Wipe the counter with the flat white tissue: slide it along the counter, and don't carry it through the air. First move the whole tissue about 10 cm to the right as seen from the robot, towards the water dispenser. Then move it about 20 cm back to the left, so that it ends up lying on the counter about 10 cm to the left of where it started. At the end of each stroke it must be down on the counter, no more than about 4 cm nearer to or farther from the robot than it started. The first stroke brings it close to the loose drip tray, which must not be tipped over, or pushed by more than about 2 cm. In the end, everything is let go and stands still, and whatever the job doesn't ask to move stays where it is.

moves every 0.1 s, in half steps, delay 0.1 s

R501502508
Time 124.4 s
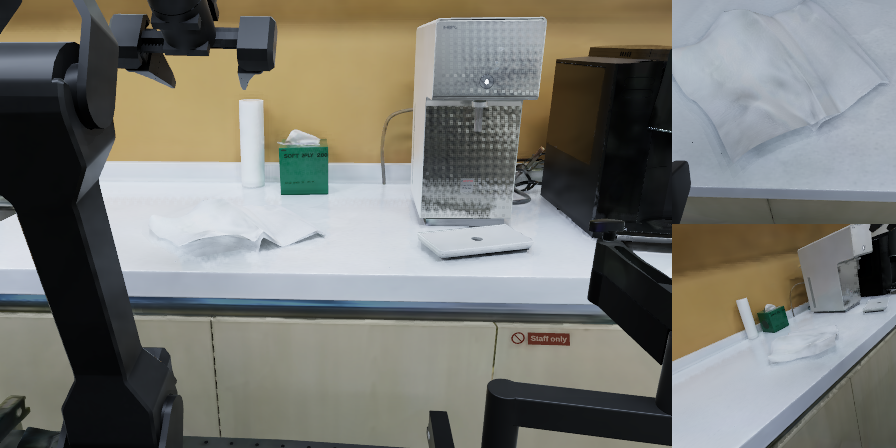C518 R461514430502562579600500498087

R501510534500502500500
R499524568500504500500
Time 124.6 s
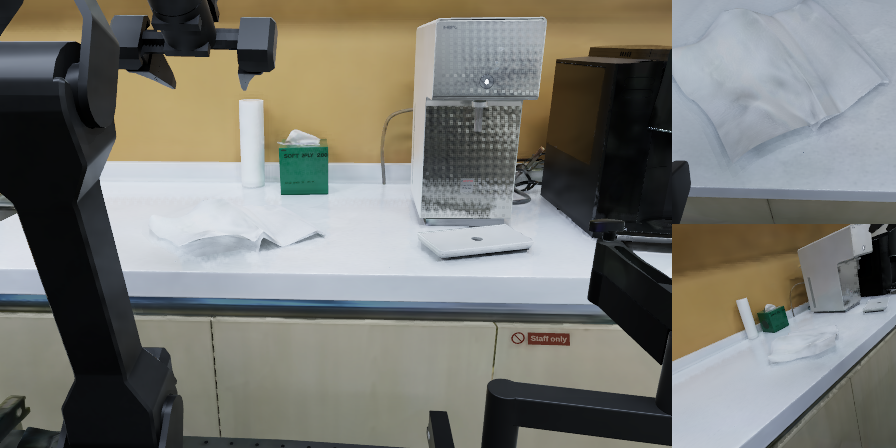C518 R461515432502562578600499498087

R497540600498508499500
R496558624498510499500
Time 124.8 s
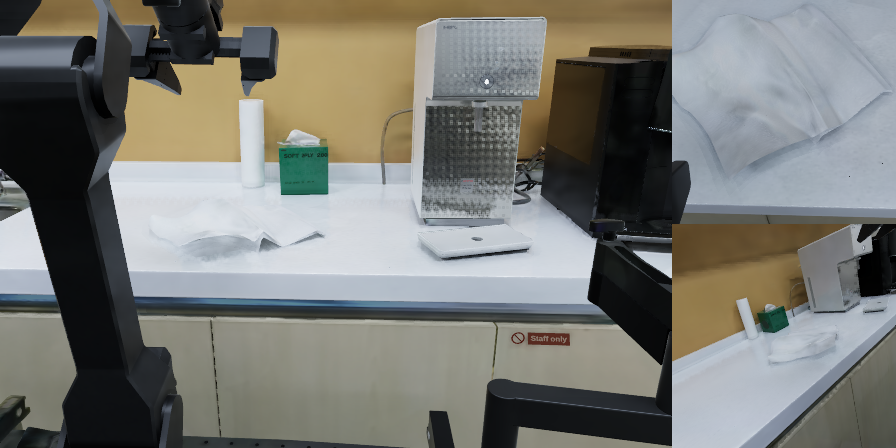C518 R460519442504563578600499496087

R492574639500510500500
R487594645500512500500
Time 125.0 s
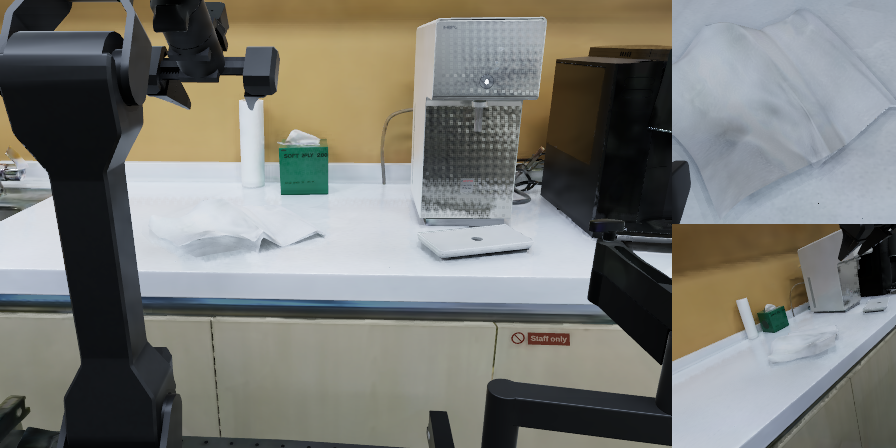C518 R460527455507563577600498492087

R480612645500512500500
R476626637498512499500
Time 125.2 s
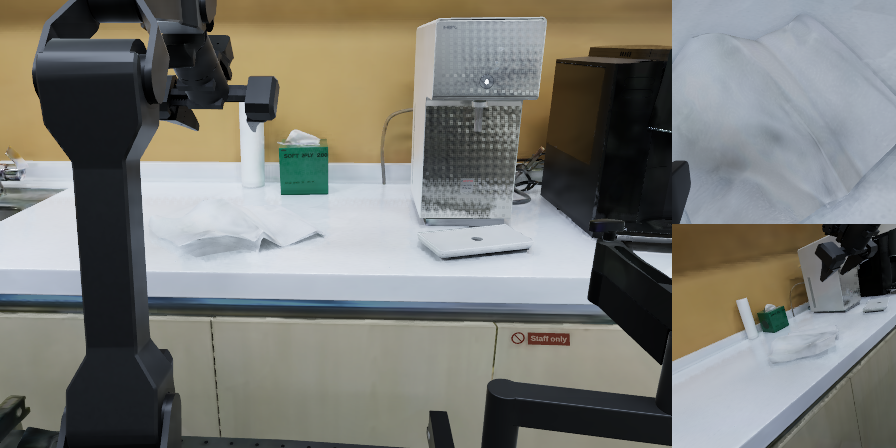C518 R458538470511563577599498488087

R474632623501510498500
R473634601501510498500
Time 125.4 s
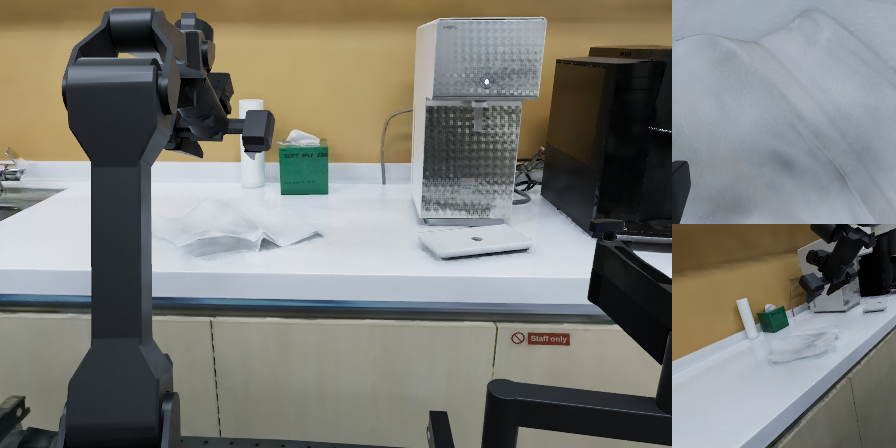C518 R455553482514564576599497485087

R474628581501510498500
R476610563501508498500
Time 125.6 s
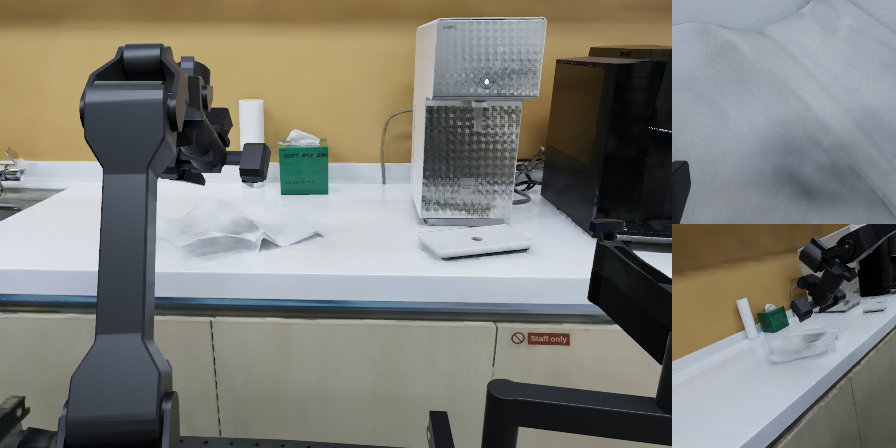C518 R452567490517564575598496482087

R484584543501506498500
R490548525
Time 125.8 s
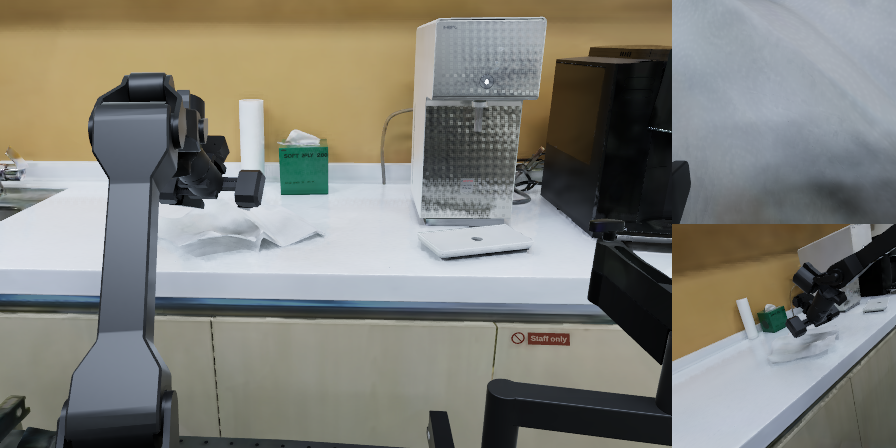C518 R450577495518564575598495480087

R497516510
hold
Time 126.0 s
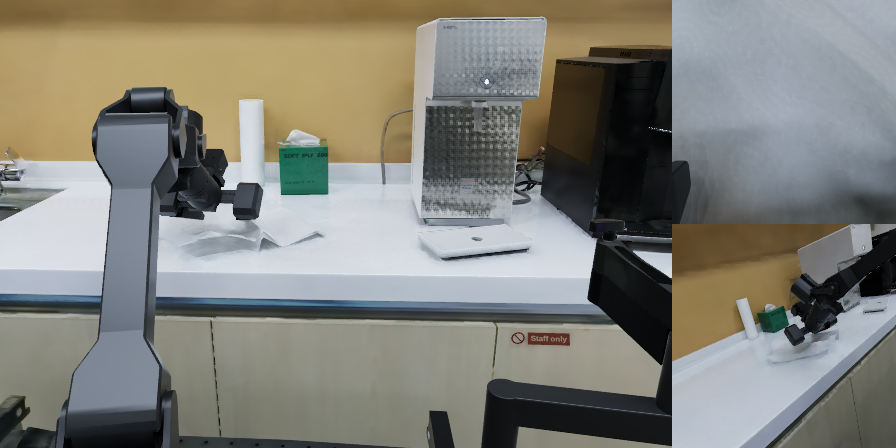C518 R449579496519564575598495479087

R502496501
hold
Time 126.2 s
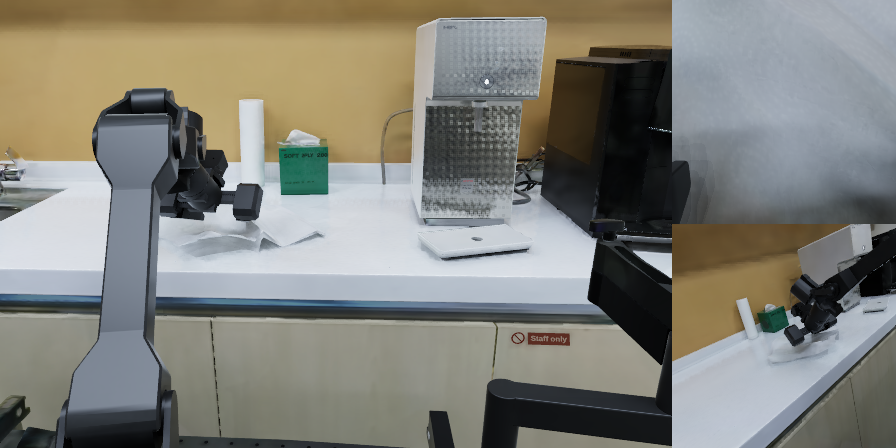C518 R450579496519563575598496479087

R502496501
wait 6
R500504500
R500508500
R498510499
R498510499
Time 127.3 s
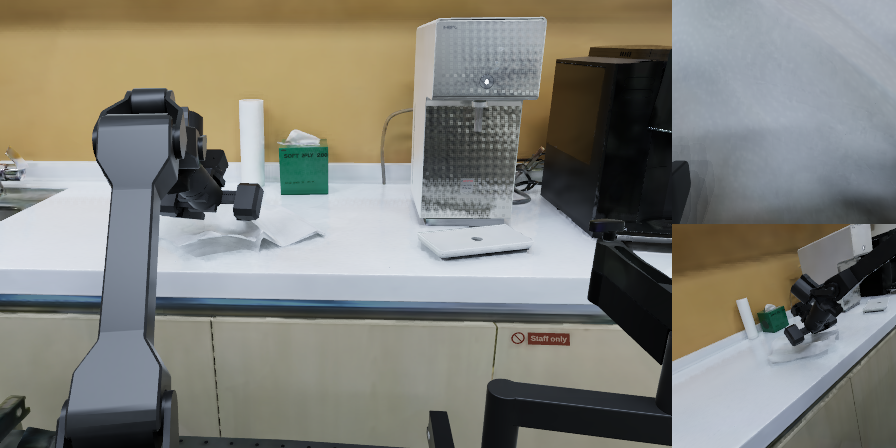C518 R450579496519563575598496479087

R500512500
R500512500
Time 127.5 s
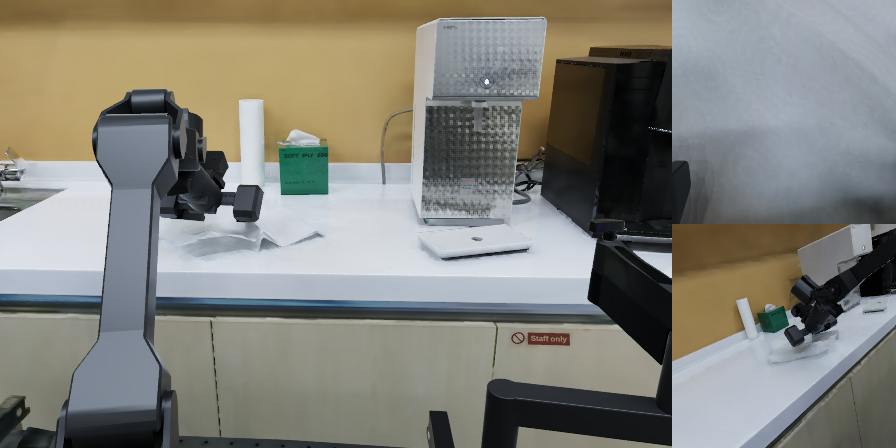C518 R450580496519563575598496479087

R501512498
R501512498
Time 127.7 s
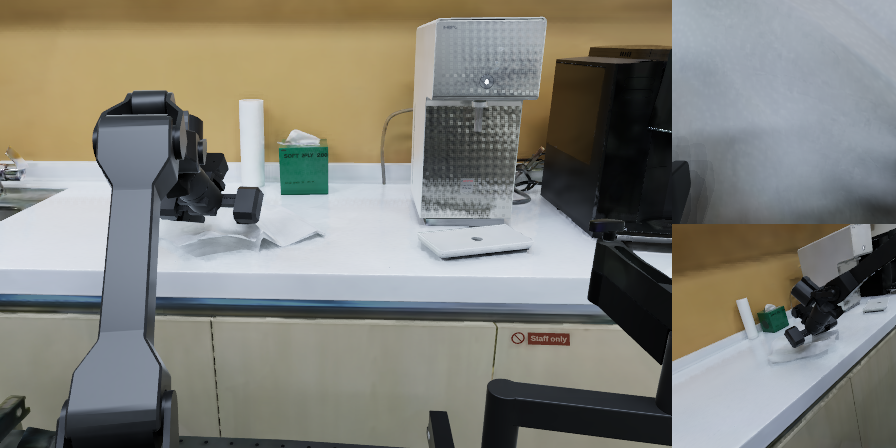C518 R450581496519563575598496479087

R500512500
R500510500
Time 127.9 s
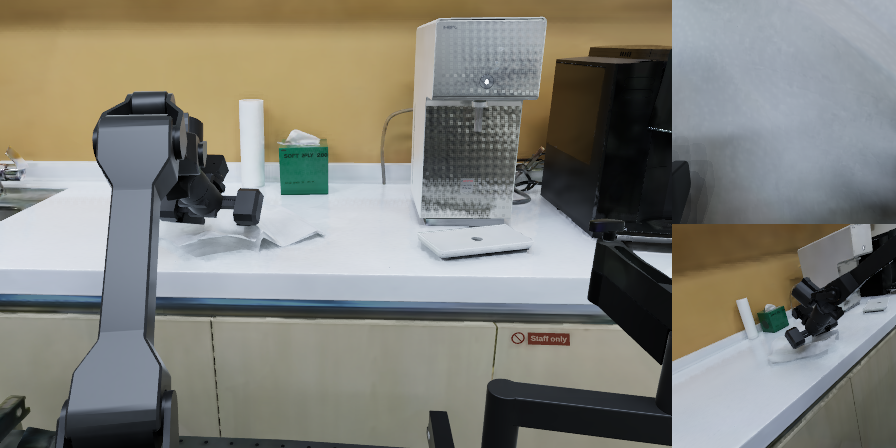C518 R450582496519563575598496479087

R500512500
R500510500
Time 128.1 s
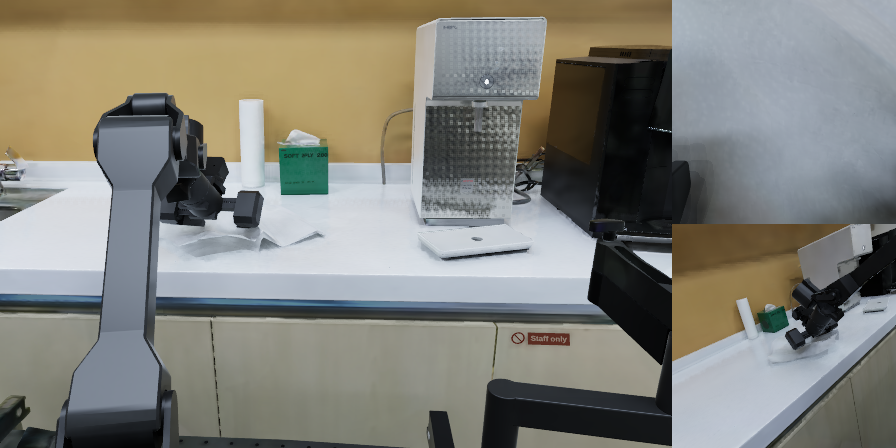C518 R450582496519563575598496479087

R503510500
R501514498
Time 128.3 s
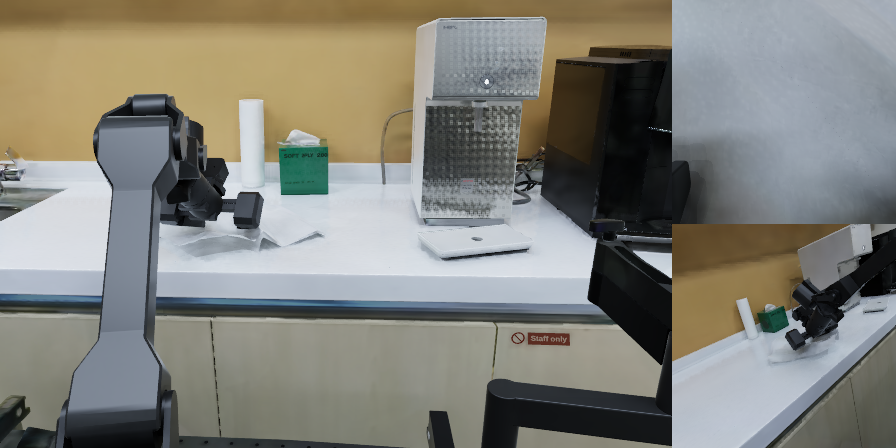C518 R450583496519563576598496479087

R501514498
R500500500
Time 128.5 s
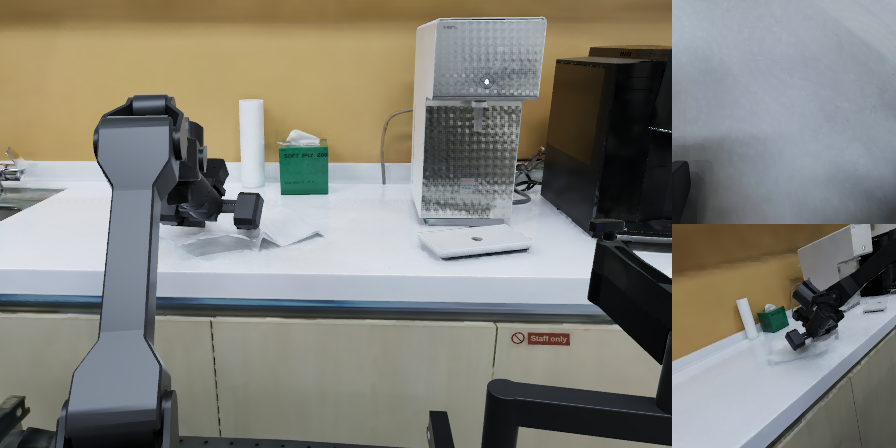C518 R450583496519562576598496479087

R500500500500500500500
hold
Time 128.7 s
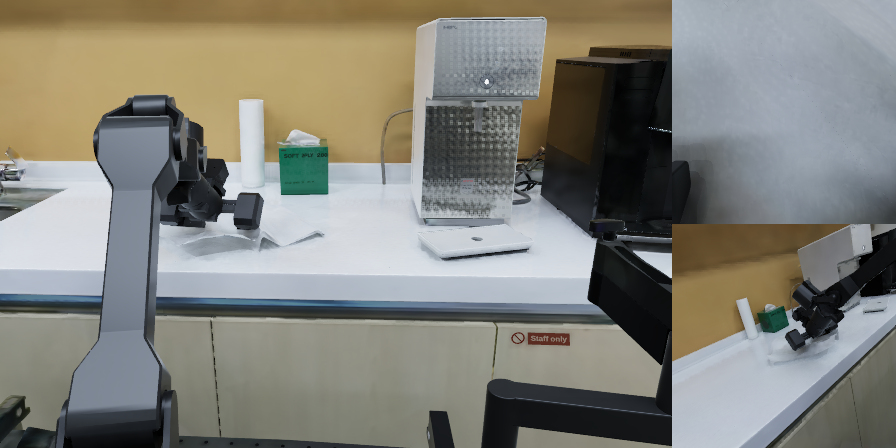C518 R450583496519562576598496479087

R501506498
R504504498
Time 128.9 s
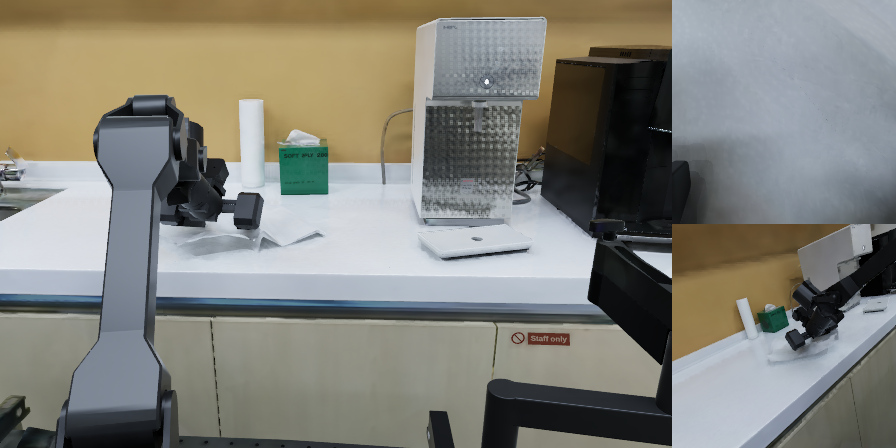C518 R450583496519562576598496479087

R508506499
R520506498
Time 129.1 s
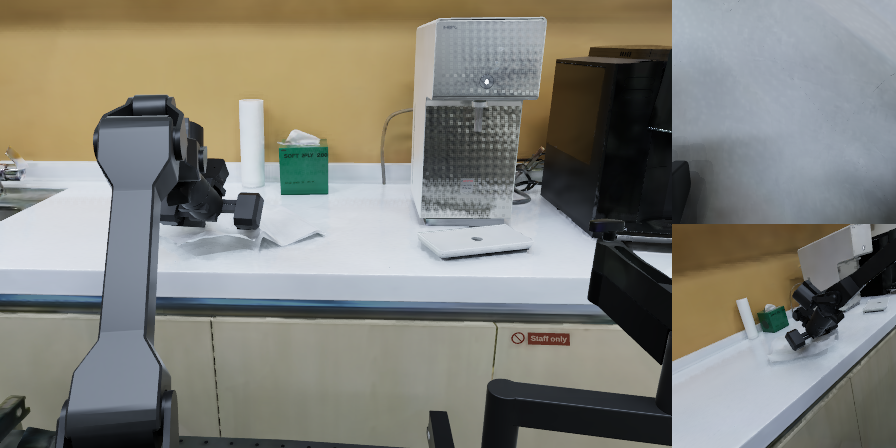C518 R450583496519562576598496479087

R528506497
R532504498
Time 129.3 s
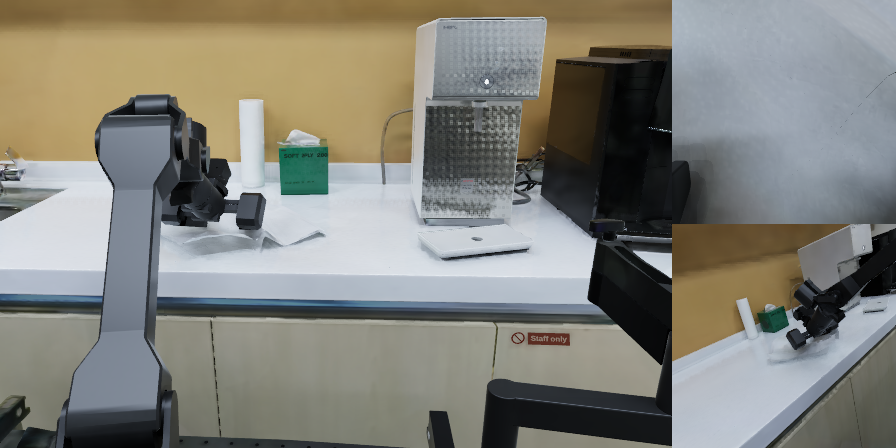C518 R452583496519562576598497479087

R532504498
R532504498
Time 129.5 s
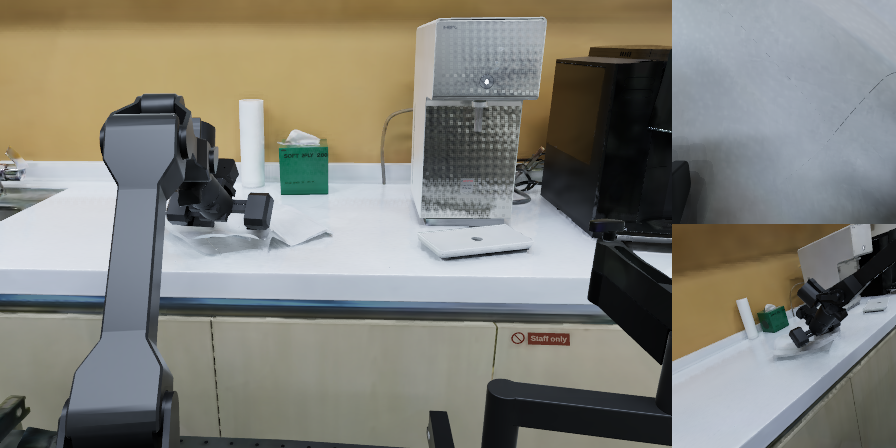C518 R455583496519562576598497479087

R530504498
R530504498
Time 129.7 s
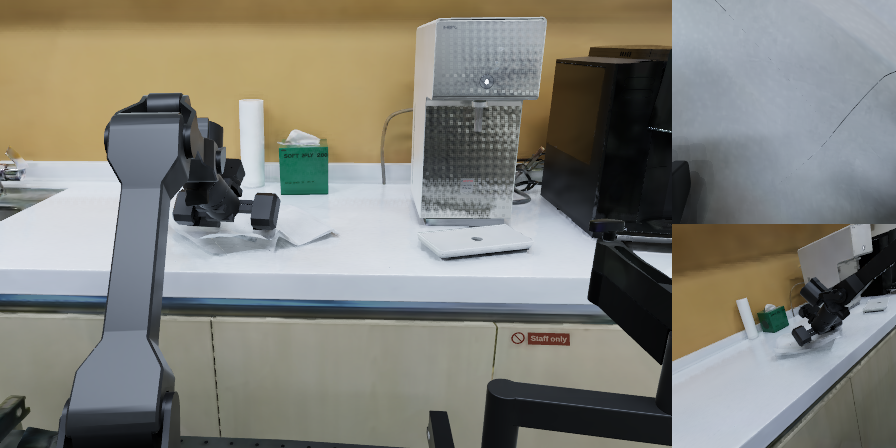C518 R458583496519562576598497479087

R531506496
R532504498
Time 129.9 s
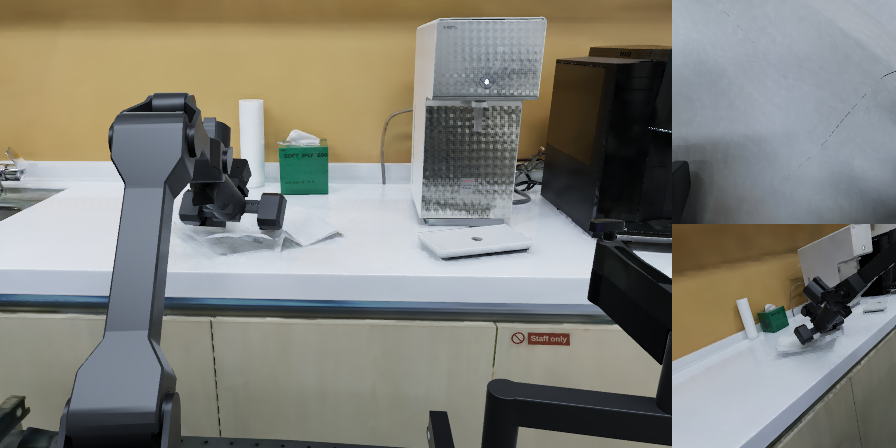C518 R461583496518562576598497479087

R531504496
R528504497
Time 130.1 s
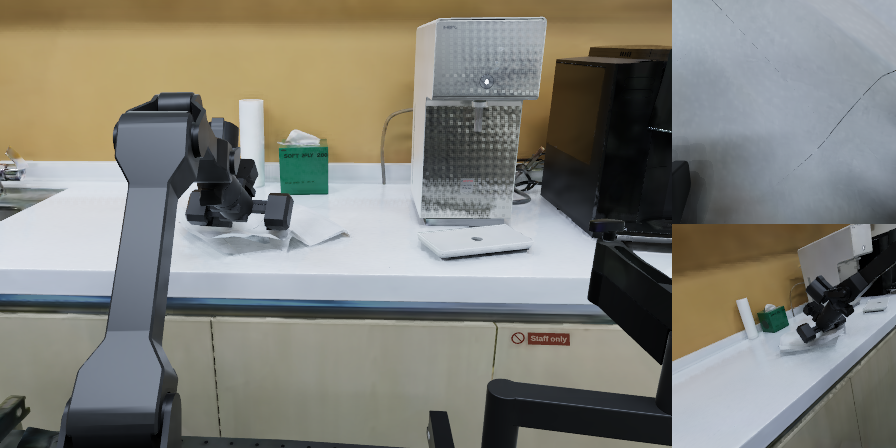C518 R464583496518562576598497479087

R524506496
R520504498
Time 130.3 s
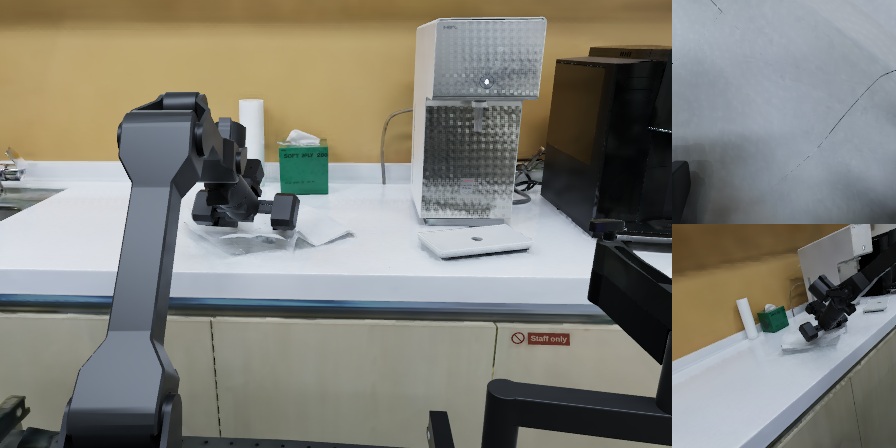C518 R466583496518562576598497479087

R520504498
R517504498
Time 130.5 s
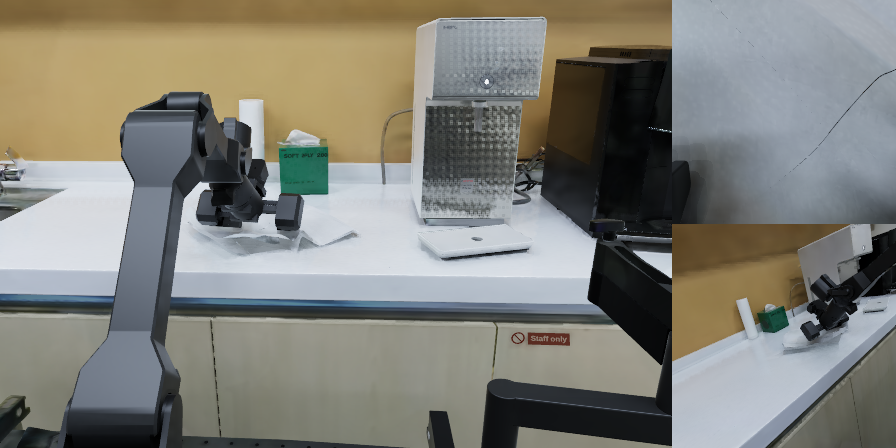C518 R468583495518562576598497479087

R518504499
R517504498
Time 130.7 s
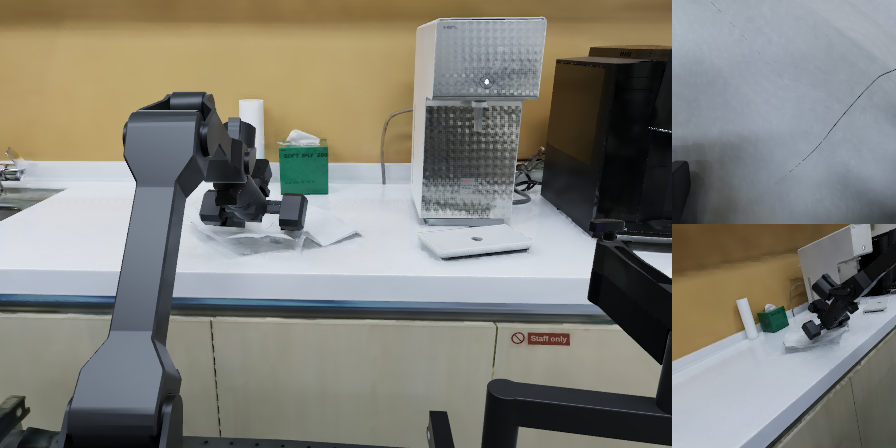C518 R469583495518562576598497479087

R515504497
R514504498
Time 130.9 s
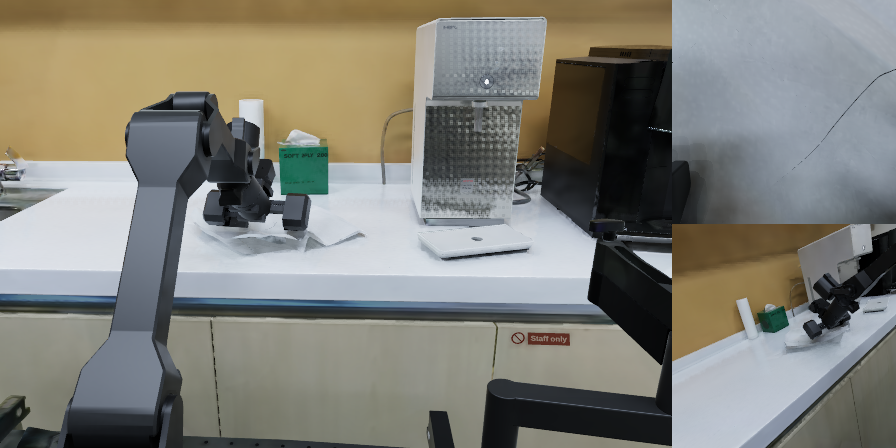C518 R471583495518562576598497479087

R512504497
R511502499
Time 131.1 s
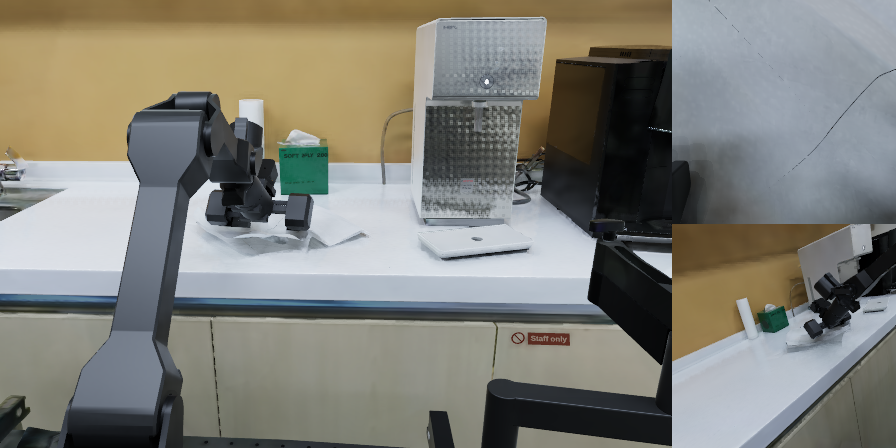C518 R472583495518562576598497479087

R510504497
R511504499
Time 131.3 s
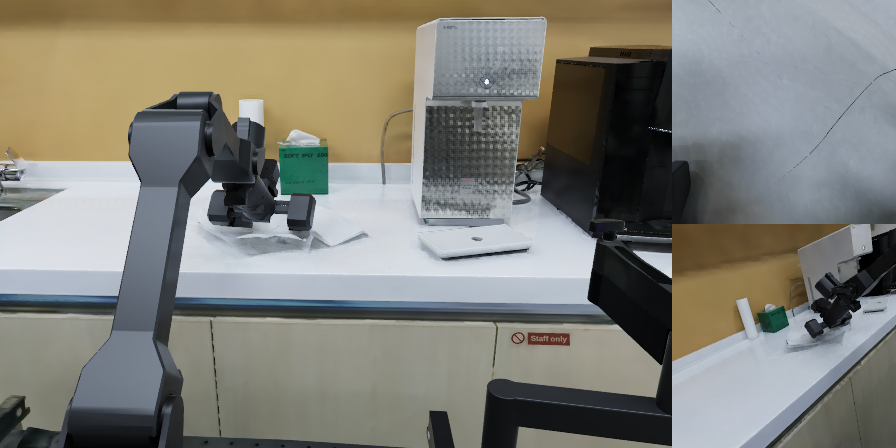C518 R473583495518562576598497479087

R511506499
R511504499
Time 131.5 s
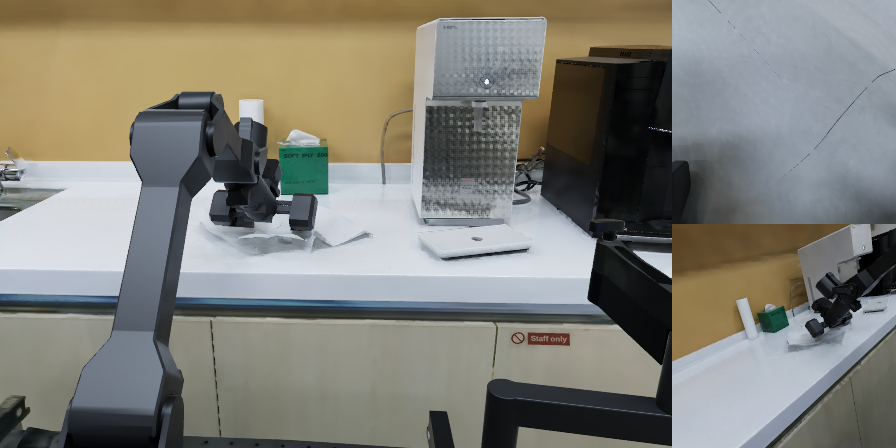C518 R474583495518562576598497479087

R508504499
R508504499
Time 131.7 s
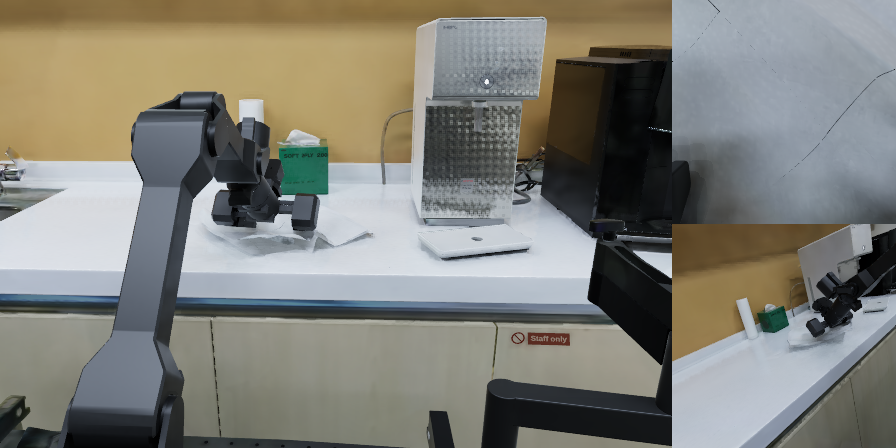C518 R475583495518562576598497479087

R510504500
R511504499
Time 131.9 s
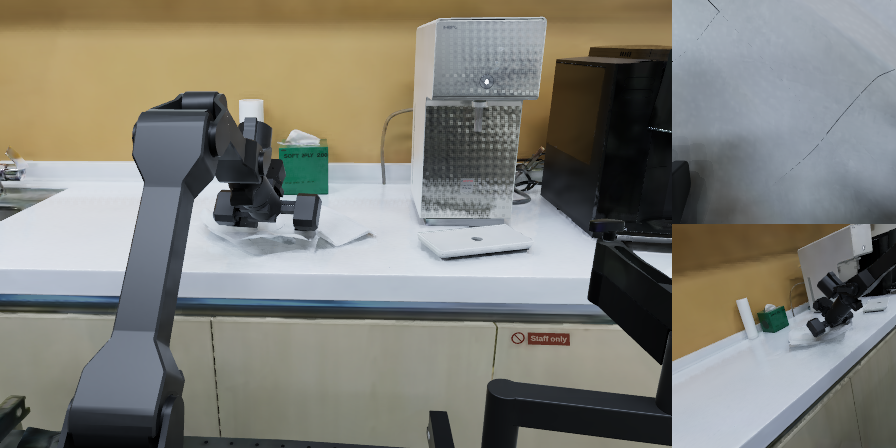C518 R475583495518562576598497479087

R510504497
R505504497
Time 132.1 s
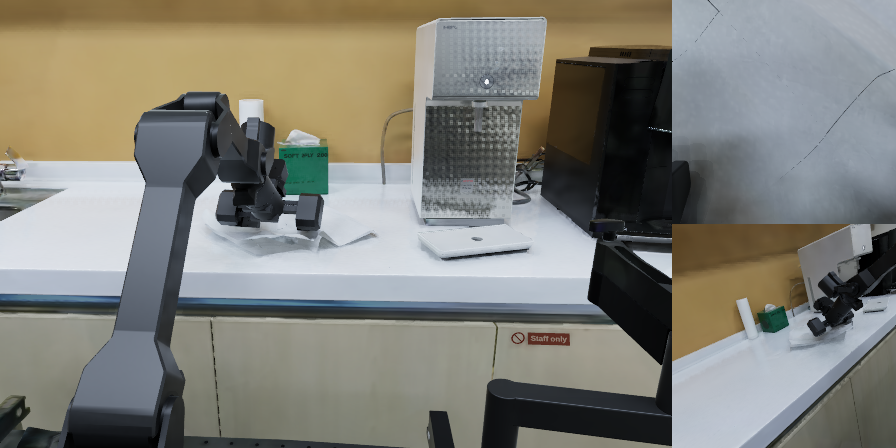C518 R476583495518562576598497479087

R503504500
R503504500
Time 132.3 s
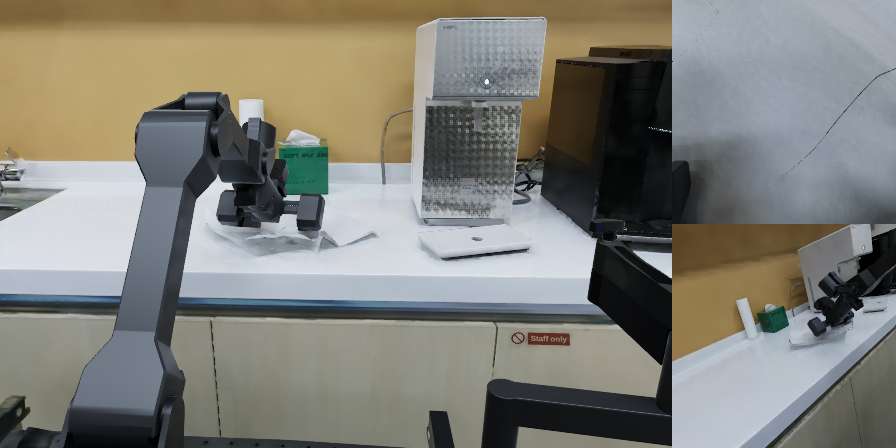C518 R476583495518562576598497479087

hold
R501504498
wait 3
R490502500
R474502500
R470502502
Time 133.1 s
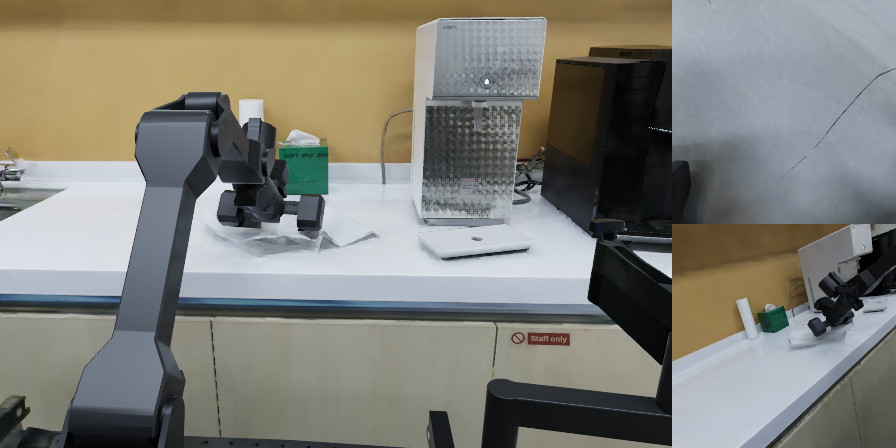C518 R476583495520562576597496478087

R465502503
R466500501
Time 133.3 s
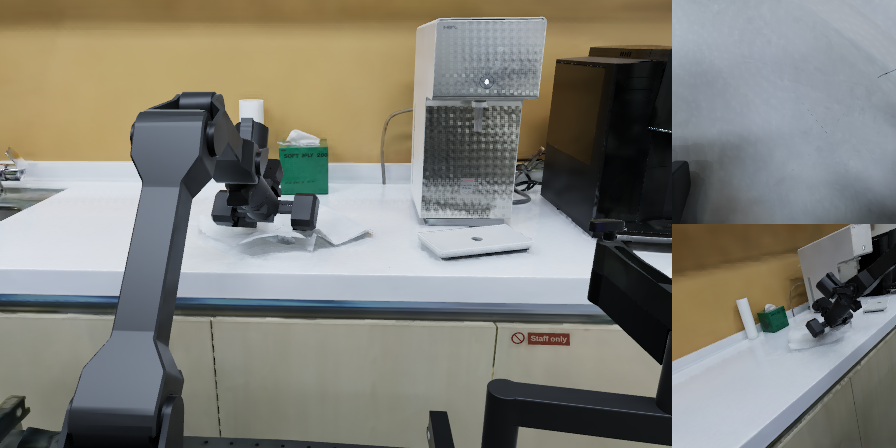C518 R473583495520562576597496478087

R466500501
R463500501
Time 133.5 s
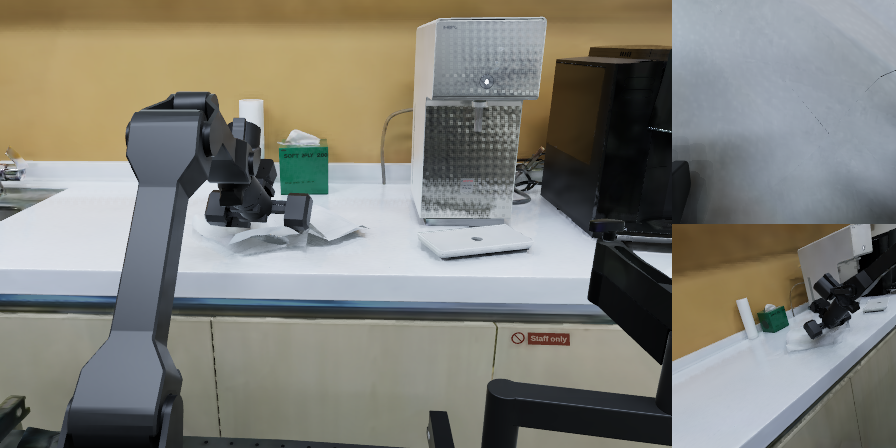C518 R470583495520562576597496478087

R473500502
R473502502
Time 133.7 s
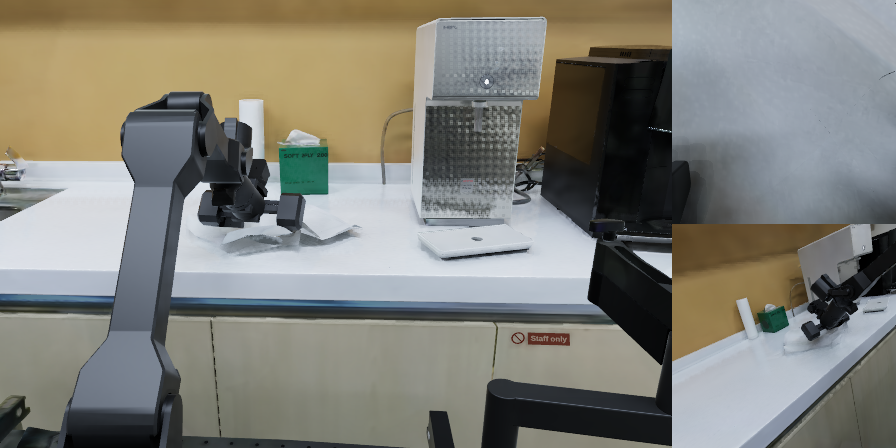C518 R467583495520562576597496478087

R470502502
R466500501
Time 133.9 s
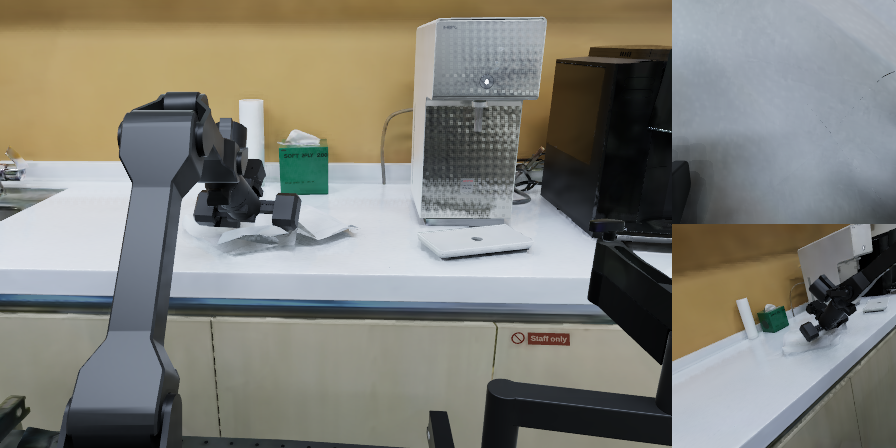C518 R465583495520562576597496478087

R463500501
R466500501
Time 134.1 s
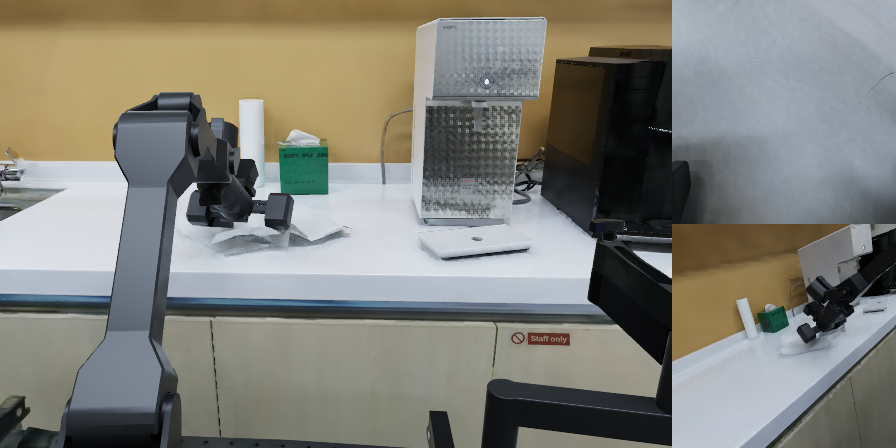C518 R462583496520562576597496478087

R466502501
R465500503
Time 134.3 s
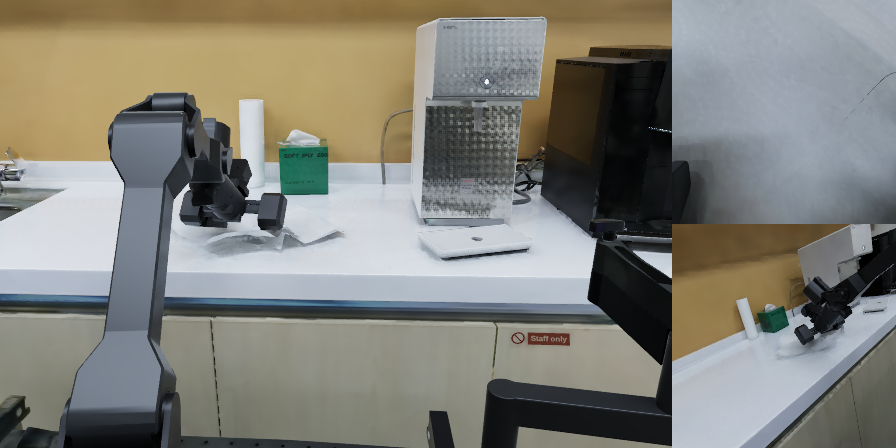C518 R459583496520562576597496478087

R470500502
R473500502
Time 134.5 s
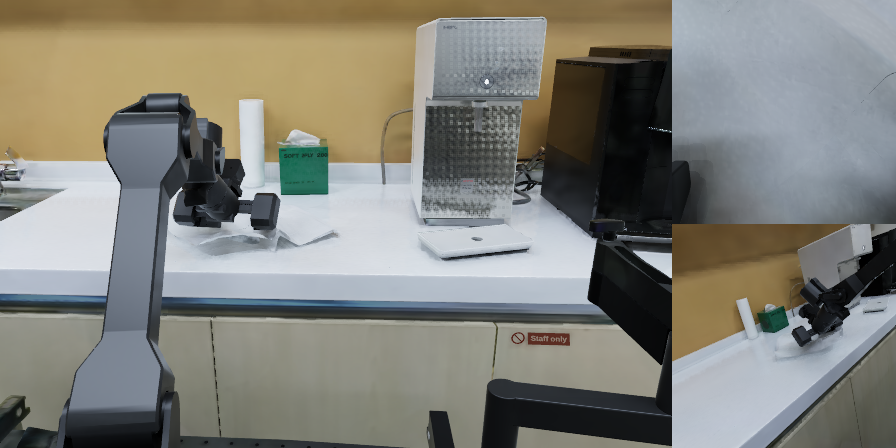C518 R456583496520562576597496478087

R470500502
R466500501
